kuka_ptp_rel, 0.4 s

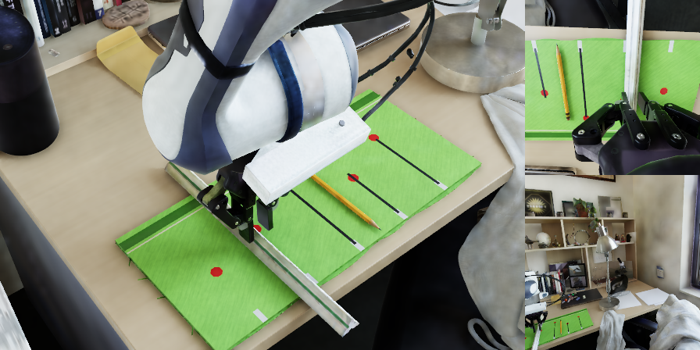R joints 30 21 5 -135 -6 153 -12, 405 291 38, -3 -4 -100, -77 64 0, 25. Camera -151 173 701, 69 13 -71, 18 -98 -1

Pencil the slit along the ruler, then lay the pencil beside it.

PTP_REL {A1 -2.34, A2 4.77, A3 -2.21, A4 10.79, A5 -2.68, A6 -15.08, A7 -3.04}
GRIP(23.9)
